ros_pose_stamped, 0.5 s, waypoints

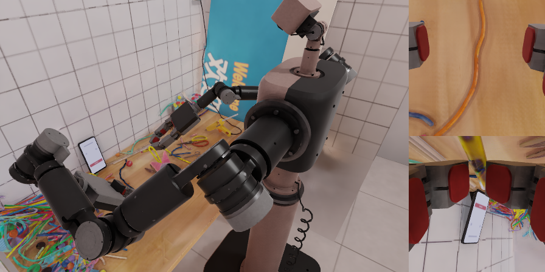R 604 60 65, 46 66 -60, -82 57 -1, 14. L 367 332 77, -10 -63 -77, -99 15 0, 106. Camera -169 702 788, 49 -67 -56, -81 -59 0
right_pose: {position: {x: 0.6043, y: 0.0603, z: 0.0650}, orientation: {x: -0.419, y: 0.790, z: 0.203, w: 0.400}}
right_gripper: {position: 0.0139}
left_pose: {position: {x: 0.3671, y: 0.3323, z: 0.0767}, orientation: {x: 0.614, y: -0.712, z: 0.221, w: 0.258}}
left_gripper: {position: 0.1059}

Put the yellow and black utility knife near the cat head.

right_pose: {position: {x: 0.4713, y: 0.0480, z: 0.1855}, orientation: {x: -0.446, y: 0.753, z: 0.179, w: 0.449}}
right_gripper: {position: 0.0136}
left_pose: {position: {x: 0.3672, y: 0.3323, z: 0.0766}, orientation: {x: 0.614, y: -0.712, z: 0.221, w: 0.259}}
left_gripper: {position: 0.1060}
